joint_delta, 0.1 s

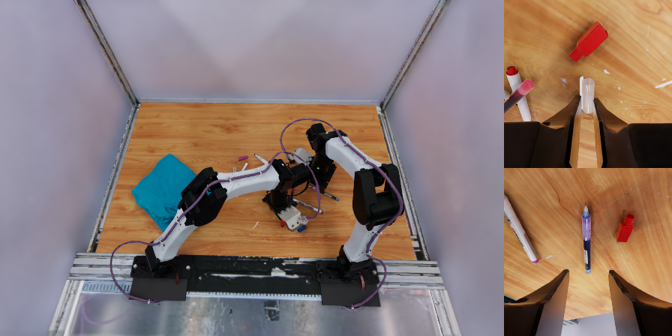R joints 16 102 73 -60 1 -45, 294 -249 61, 1 0 -100, 87 -49 1, 42. L joints -60 130 105 -65 12 86, 215 -71 18, -19 -9 -98, -56 83 3, 13. Camera -178 -12 970, 51 3 -86, 3 -100 -1

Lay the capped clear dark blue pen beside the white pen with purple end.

R504510499495501503499 L503458555474477497487
